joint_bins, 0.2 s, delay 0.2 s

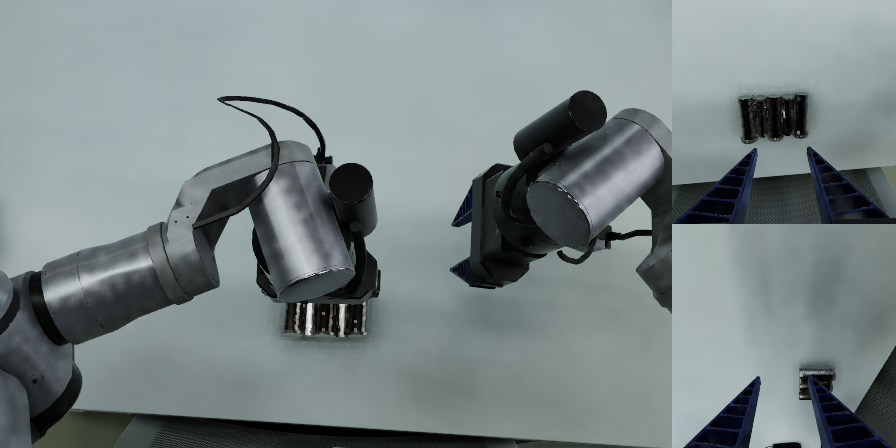R joints -49 -40 37 -90 -66 84 44, 388 -106 103, 0 24 -97, -100 0 0, 50. L joints -56 30 -52 -96 59 94 21, 325 34 93, 0 -10 -100, 3 -99 10, 52. Camera 141 14 1122, 25 2 -97, 6 -100 0

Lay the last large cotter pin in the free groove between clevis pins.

128 128 128 128 128 128 128 123 128 128 128 129 128 127 129 196
